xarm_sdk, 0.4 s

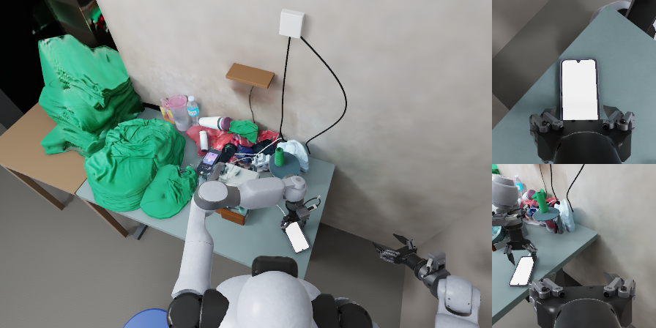R 296 -447 239, 75 31 -59, 37 -93 -1, 90. L 408 -145 21, -20 -9 -97, -39 92 0, 90. Camera -84 42 1304, 55 3 -83, 3 -100 -2
right.set_servo_cartesian([296.1, -446.5, 239.3, -179.1, -54.1, 21.1])
right.set_gripper_position(850)
left.set_servo_cartesian([407.5, -144.8, 21.2, -179.9, -12.9, -157.2])
left.set_gripper_position(850)

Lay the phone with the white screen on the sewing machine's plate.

left.set_servo_cartesian([406.6, -144.9, 12.0, -180.0, -12.9, -157.4])
